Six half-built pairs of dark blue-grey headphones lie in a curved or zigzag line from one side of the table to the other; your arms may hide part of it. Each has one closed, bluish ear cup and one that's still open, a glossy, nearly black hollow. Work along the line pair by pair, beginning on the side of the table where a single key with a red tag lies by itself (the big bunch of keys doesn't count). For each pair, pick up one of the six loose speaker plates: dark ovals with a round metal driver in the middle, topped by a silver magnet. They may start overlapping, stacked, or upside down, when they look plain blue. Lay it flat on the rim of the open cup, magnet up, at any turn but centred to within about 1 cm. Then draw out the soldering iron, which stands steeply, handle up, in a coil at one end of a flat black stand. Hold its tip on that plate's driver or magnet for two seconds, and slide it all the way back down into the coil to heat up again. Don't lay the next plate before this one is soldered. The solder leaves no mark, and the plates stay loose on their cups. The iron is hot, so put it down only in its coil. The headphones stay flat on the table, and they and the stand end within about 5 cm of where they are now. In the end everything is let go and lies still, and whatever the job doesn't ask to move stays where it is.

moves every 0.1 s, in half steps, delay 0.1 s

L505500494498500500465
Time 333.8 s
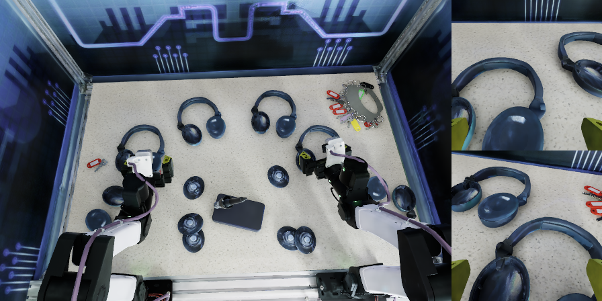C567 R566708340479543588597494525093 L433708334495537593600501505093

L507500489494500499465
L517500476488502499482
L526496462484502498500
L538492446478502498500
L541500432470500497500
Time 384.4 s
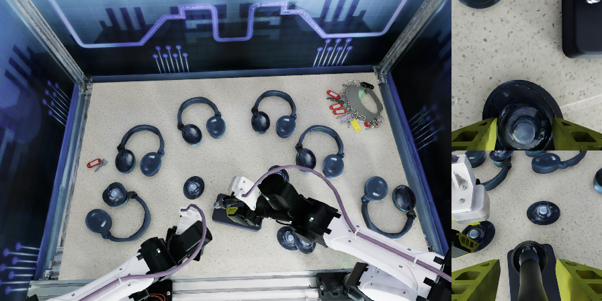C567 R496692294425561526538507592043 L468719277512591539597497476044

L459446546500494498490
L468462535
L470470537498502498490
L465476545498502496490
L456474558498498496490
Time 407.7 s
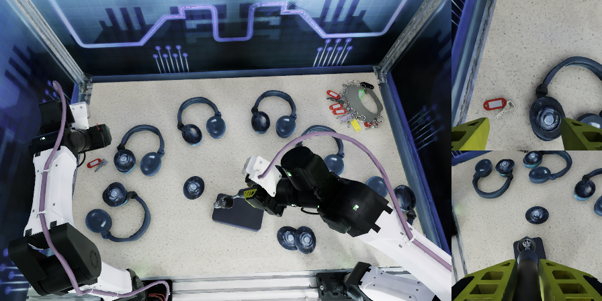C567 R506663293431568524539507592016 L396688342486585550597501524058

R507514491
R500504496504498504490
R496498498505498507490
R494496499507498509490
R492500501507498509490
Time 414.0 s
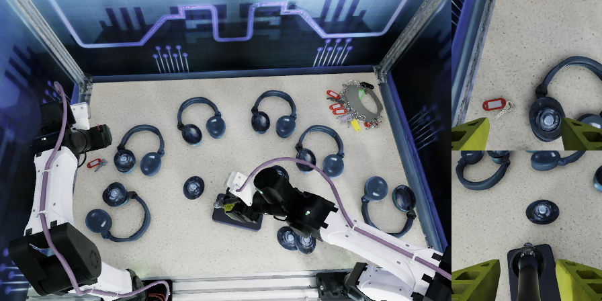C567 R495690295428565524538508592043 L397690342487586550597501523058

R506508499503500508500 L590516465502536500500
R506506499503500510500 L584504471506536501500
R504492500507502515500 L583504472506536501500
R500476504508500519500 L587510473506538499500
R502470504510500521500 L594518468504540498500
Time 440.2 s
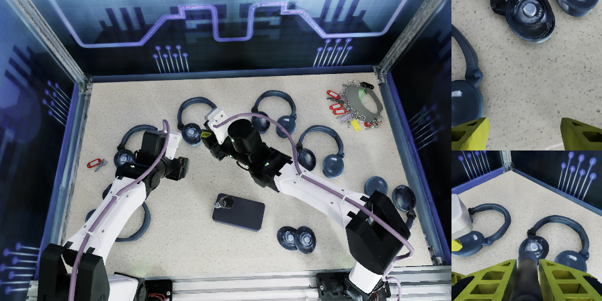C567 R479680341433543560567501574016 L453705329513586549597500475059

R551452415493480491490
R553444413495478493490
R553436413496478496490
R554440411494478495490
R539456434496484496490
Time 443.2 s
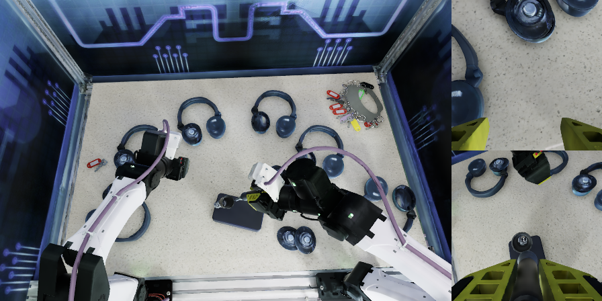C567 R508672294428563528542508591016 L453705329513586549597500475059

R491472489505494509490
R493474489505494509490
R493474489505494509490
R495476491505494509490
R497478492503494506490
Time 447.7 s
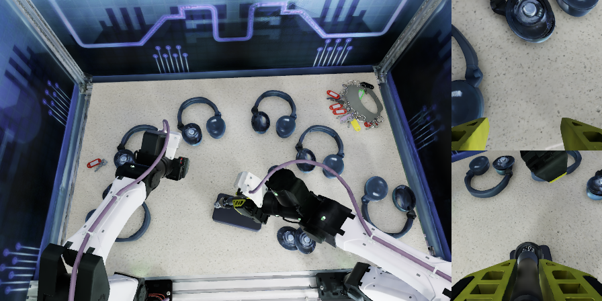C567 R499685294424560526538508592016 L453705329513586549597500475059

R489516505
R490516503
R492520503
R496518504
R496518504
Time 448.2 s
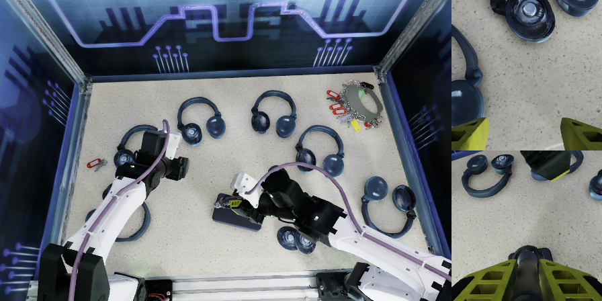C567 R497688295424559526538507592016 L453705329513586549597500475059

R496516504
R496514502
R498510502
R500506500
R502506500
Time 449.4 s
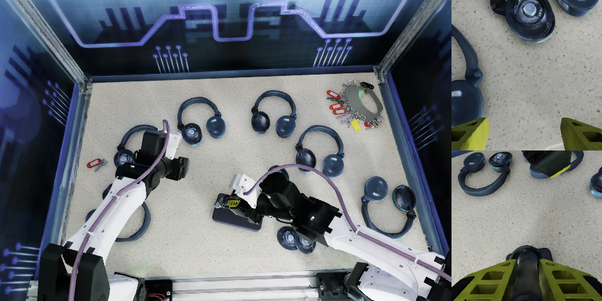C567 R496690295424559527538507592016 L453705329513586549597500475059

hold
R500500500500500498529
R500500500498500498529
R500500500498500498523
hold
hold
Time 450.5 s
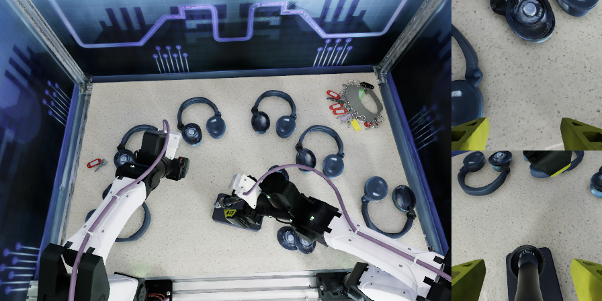C567 R496691295424559527538507592068 L453705329513586549597500475059

R560480480498502498500
R575484476
R588502487493508491491
R591518491489510487491
R586538507486516480494
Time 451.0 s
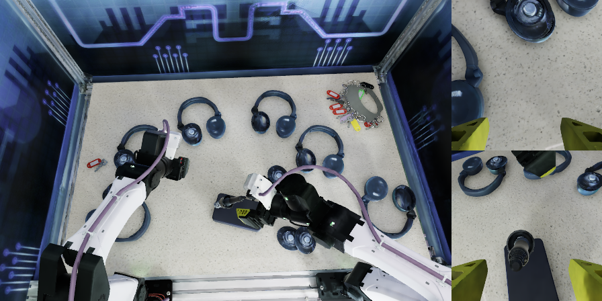C567 R506685294425558531543506590062 L453705329513586549597500475059

R583552519482520478500
R573564532480524476500
R568570541481528474500
R554566538482526476500
R554562544484528476500
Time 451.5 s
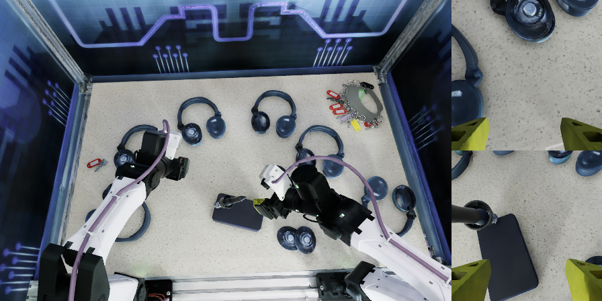C567 R518693301437569536557509582059 L453705329513586549597500475059

R555552554486532476500
R549542553488530481500
R548542557488532481500
R552544558488534481500
R549540551488532481500
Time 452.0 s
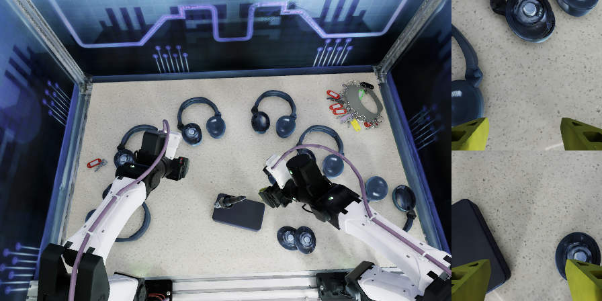C567 R525703311453579539570507571059 L453705329513586549597500475059

R549548549488532481500
R547552547488530481500
R542544537490526485500
R539544532493522487500
R531538527495518489500
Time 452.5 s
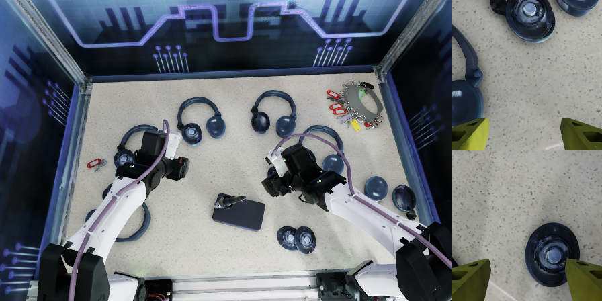C567 R531714319469587539581503558059 L453705329513586549597500475059

R527536529497516492500
R521532528500514496500
R515524526504512498500
R512518523504508500500
R514522516502508498500
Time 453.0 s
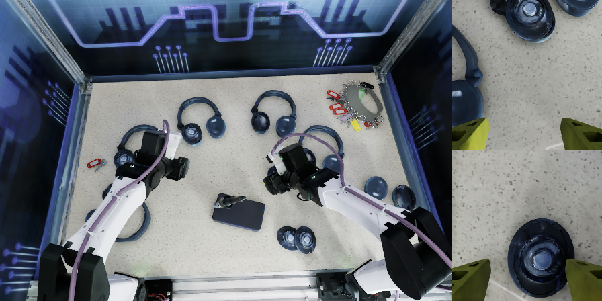C567 R533721322475589538585501553059 L453705329513586549597500475059

R515520510500506498500
R515520506500506498500
R516522504
R518528502
R520530498498506498500
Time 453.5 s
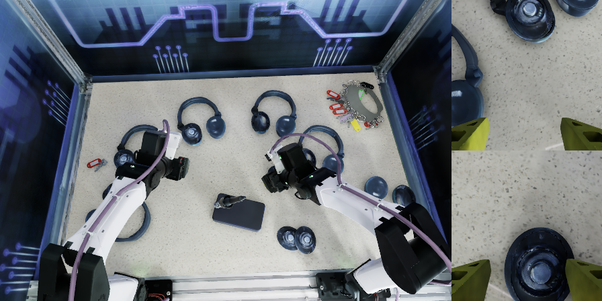C567 R533722324474588540585501552059 L453705329513586549597500475059

R521528496498506496500
R520520498
R518516500
R518516498
R519516496
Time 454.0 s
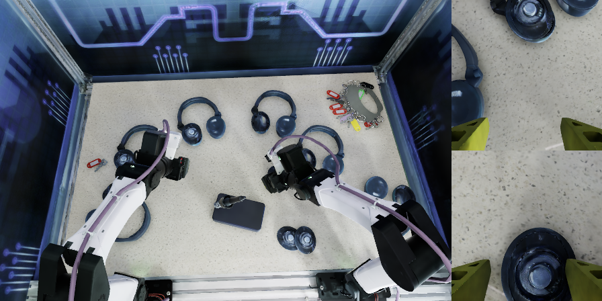C567 R533724324475588541586501551059 L453705329513586549597500475059

R519516496
R517514496
R515512495
R513510495
R504502498
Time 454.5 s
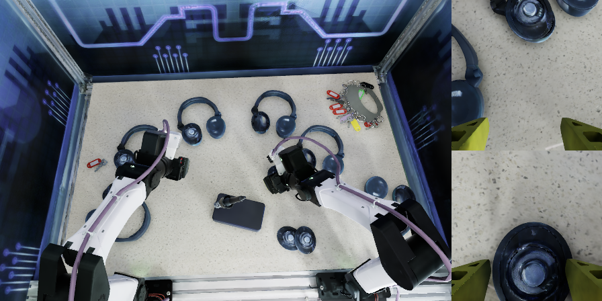C567 R535726323477588541587500550059 L453705329513586549597500475059

hold
hold
R500500498498498500461 L505494494502502500510
R500500498498498500461 L509490491504504502510
R496498496498498502477 L521478476506506505505
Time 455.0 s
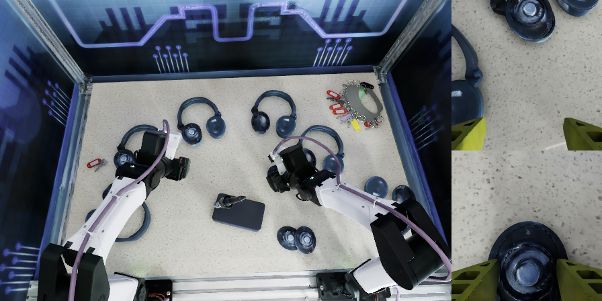C567 R536726324478588541587499549044 L453705329513586549597500475066

R494496495500496502477 L532468463509510507500
R494488497500498502477 L542450448513512511500
R494480497 L540440442517512514500
R494476497502498502490 L529448451515508512500
R494466499 L524456448513506511500
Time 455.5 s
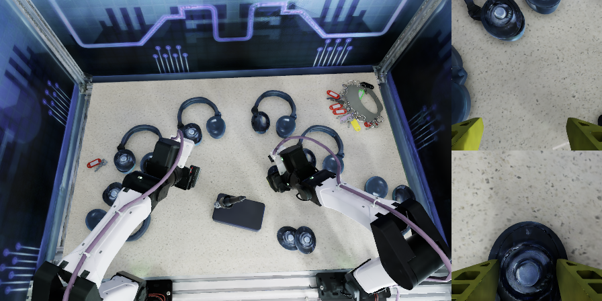C567 R536726324478588541587499549044 L462699322515584552593506464068

R492454501 L524460444513504513500
R492442503504498504490 L533456435512506515500
R491444505506496505490 L519462454511502511500
R486434517507498507490 L515464455513500511500
R483430528507498507490 L519462454515500512500
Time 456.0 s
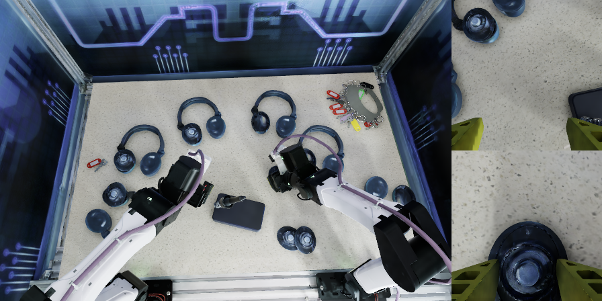C567 R536724323479589540587499549044 L471693311514582555588515456068

R480422538509498507490 L534454441519506512500
R485434531507498507490 L522458458515502508500
R487446533504498504490 L518460462517498508500
R486452539 L522460460519498508500
R480450552502500502490 L538452446521504508500
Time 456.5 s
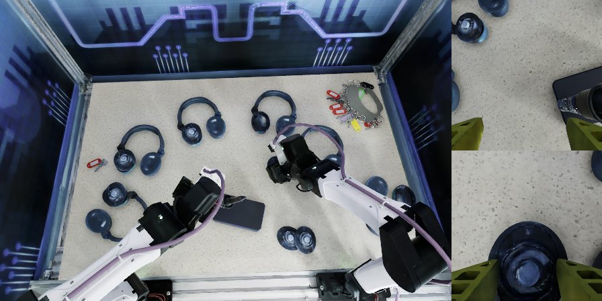C567 R535716330478587543588499547044 L478690300512580558583524450068

R482464536 L526452466520500504500
R482476542 L521452476520496502500
R480482556496500500490 L523458476520496504500
R476478576 L534462467519500506500
R475476582498500502490 L537472474517502506500
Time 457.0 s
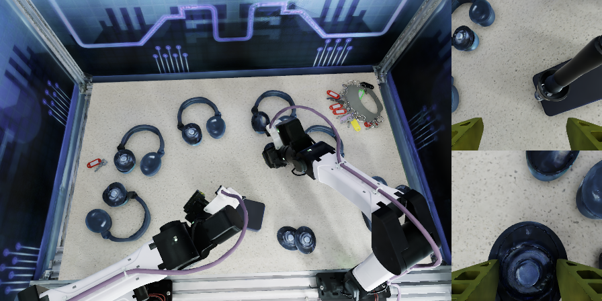C567 R531712341478587544589499545044 L487687290513577563577533445068

R476478578498500500490 L528482487517498506500
R474482580496500500490 L525484495515496506500
R480486552 L518480500514496501500
R483492550 L519482510514496499500
R482498554494500499490 L520488520514496499500
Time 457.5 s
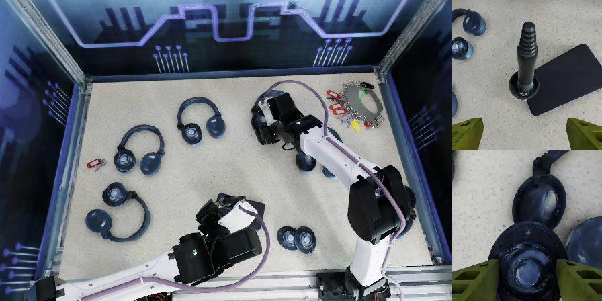C567 R527710358480587545590499543044 L493687285512574566572539443068

R480496560 L524490521512496499500
R480504558 L529494533512496497500
R485508547496500500490 L530492543513498493500
R486504535 L526486543513498491500
R490508523 L523488547511498493475
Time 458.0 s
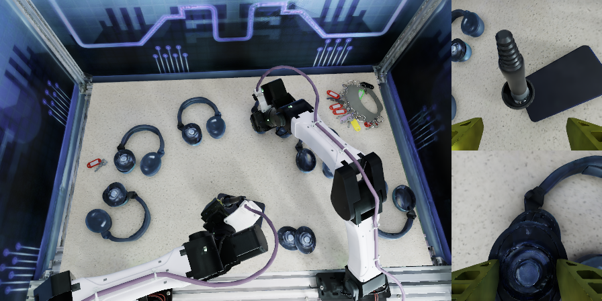C567 R524713370481588544591499541044 L496690288510574567571542443068

R492510517 L523494545511498495475
R492504515 L520496536509500495487
R493504509 L521492530509500495500
R494504503 L519490528507500493500
R494498503 L517494526507500495500
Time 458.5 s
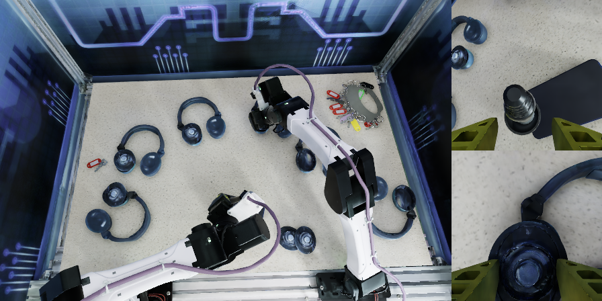C567 R523716373481588543591499541044 L497692293510572569572542445044

R494498503 L516494524505500494500
R494498503 L514492516505502494500
R494498503 L513490513505502494500
R494504503 L511492511
R494508503 L509492509
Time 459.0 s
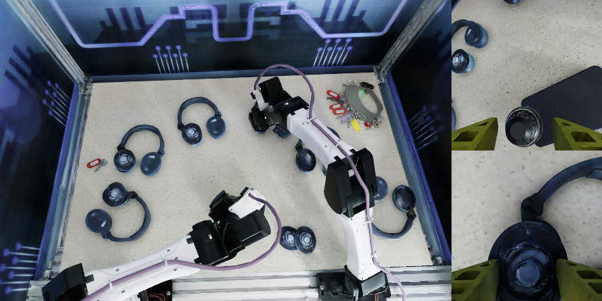C567 R523717373482588543591499541044 L498692295510571570572543445044

R494508503 L509494509
R494508503 L507496507
R494512503 L506496505
R494516503 L504498502
R494514503
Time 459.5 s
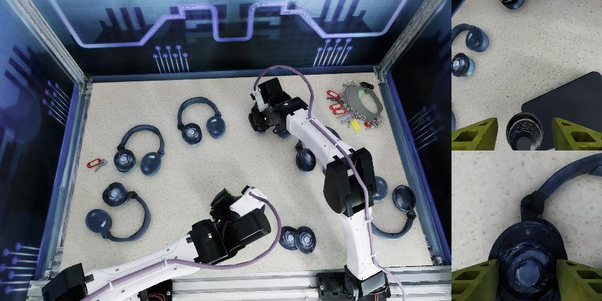C567 R523718373482589542591499541044 L499691296512570570573542446044

R494510503
R493506505
R493504505
R494504503
R494504501
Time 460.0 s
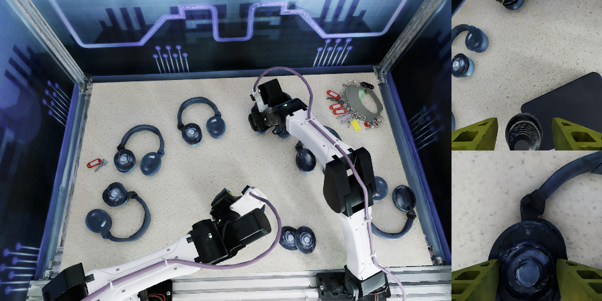C567 R523719373482588543591499541044 L500691296512570570573542446044

R494504501
R496500502
R496500500
hold
hold
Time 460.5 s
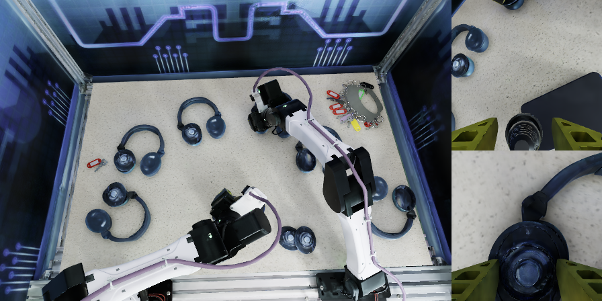C567 R523720373481588543591500541044 L500691296512570570573542446044

hold
hold
R500498500498500500516
R500498500498500500516
R500498500498500500513
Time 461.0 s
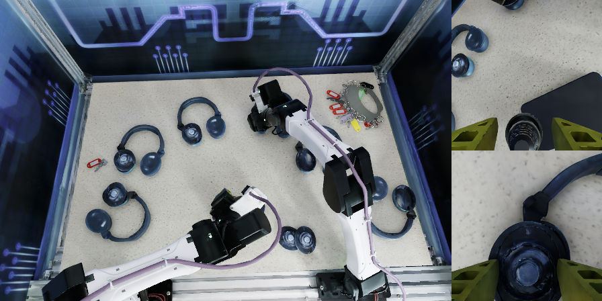C567 R523720373480588543591500542052 L500691296512570570573542446044

hold
hold
hold
R500492500 L500500500500500502460
R502492498500502500500 L500500500500500500460
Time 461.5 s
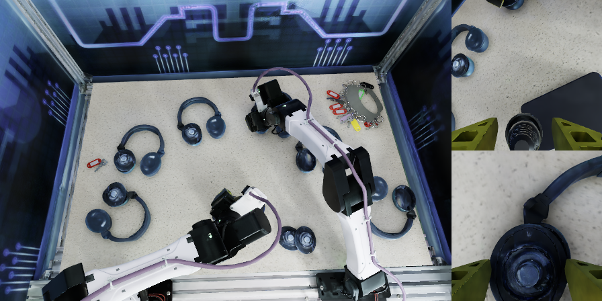C567 R522720374480588543591500542058 L500691296512570570573542446033

R502486496 L502496500500500500477
R502478496 L502492498500498500484
R505466488 L506482499500498500484
R506452483502500500500 L510474497500498500484
R512448461500500502500 L515460493
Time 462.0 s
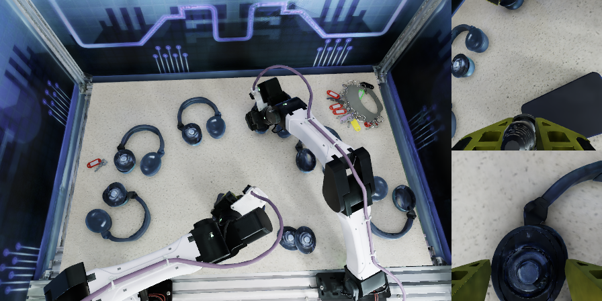C567 R522718374480588543591500542058 L500690296512570570572543445016

R518436442 L517454492
R524430420498500502500 L517450488
R523424414500500504500 L520446486
R518434425 L514454485
R516454419500500504500 L509456487
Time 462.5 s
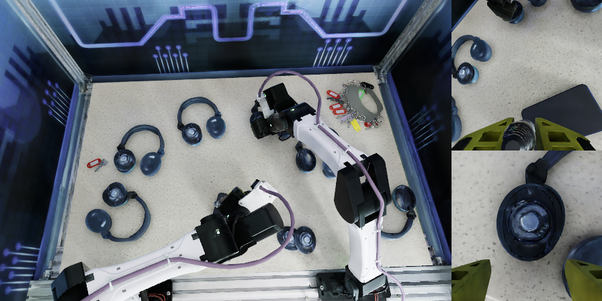C567 R527714363481590539591501542058 L505680296513570570573541445016

R517468415497500506500 L508460485499498506490
R520474408497502506500 L509456487501496506490
R511466435503502508500 L503466488501496506490
R506460440505502509500 L503464488501496506490
R504462438507502509500 L503462490503496506490
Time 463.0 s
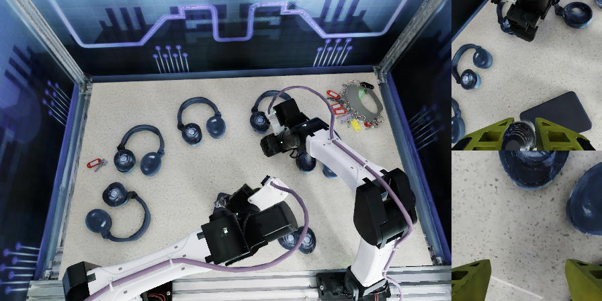C567 R533714346483593532591503542058 L510672295514571569573540444016

R510470419503502508500 L511452491504496504490
R505470434505500509500 L507462491504496504490
R503468436505500509500 L508468499506496503490
R503472430503500508500 L510474505506496503490
R509478412501500508500 L519470510508496499490
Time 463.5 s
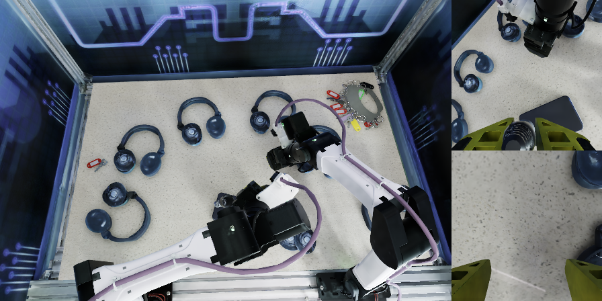C567 R538713334482594529591505542058 L514664295516571569573538444016

R505478430501500506500 L515474510508496499490
R507478430501500506500 L516480520510498497490
R510484425499502506500 L519486530511498493490
R518490403495502506500 L528486541513498489490
R512488421 L528482539513498487490
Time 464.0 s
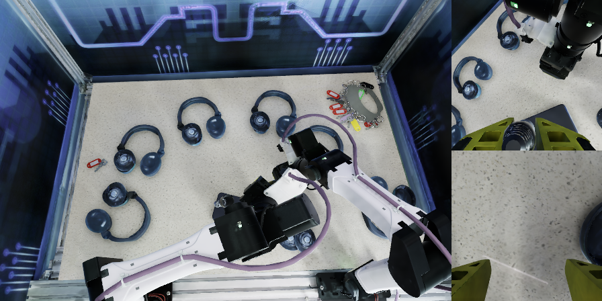C567 R541712320481594527591507542058 L519661297518569570574537444016

R514488419498500504500 L531486551516500482490
R517494411494500503500 L532490562516504478490
R523500394490500503500 L535498574517504474490
R519498414492500503500 L528504555514506479490
R521500412490502501500 L528500555515508475490
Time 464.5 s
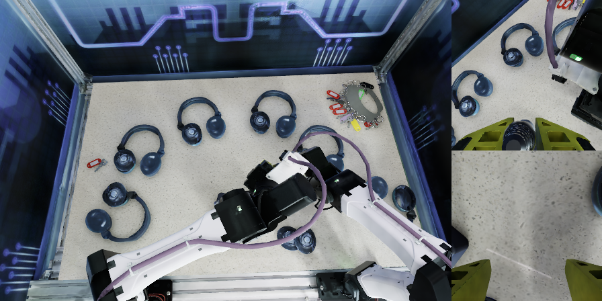C567 R544711307478594525590509542058 L522662309522563574578534448016

R524502406490502501500 L528502563517510472490
R528504390488500501500 L522506577517510468490
R524504408490500501500 L518492562517508472490
R523506414488502499500 L518482562519510468490
R523510414488502499500 L519482566522512464490
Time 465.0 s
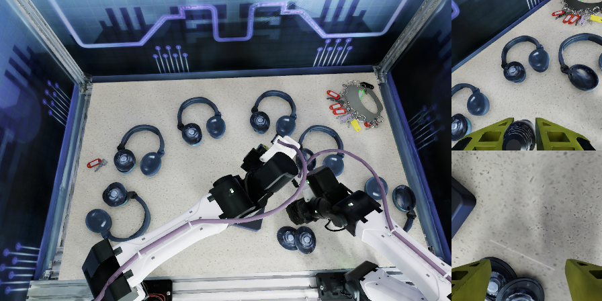C567 R548710293477595522590512542058 L522668322529556577581528449016

R528512406488502499500 L514494574520512464490
R526510420488502499500 L510488561519510470490
R523510430488502499500 L513484564519512468490
R521512436488502497500 L517496566519514468490
R521512432490502499500 L514508576520514466490
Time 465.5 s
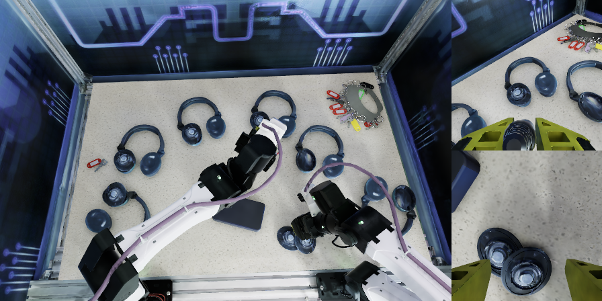C567 R550710283477595519590513542058 L521668336538545581584519450016

R520512440490502499500 L510510561517512474490
R521512450492504497500 L510506559519512472490
R519514456490502497500 L514496560521514470490
R517514455492502497500 L511498570524514466490
R516512463494502497500 L502512573521514468490
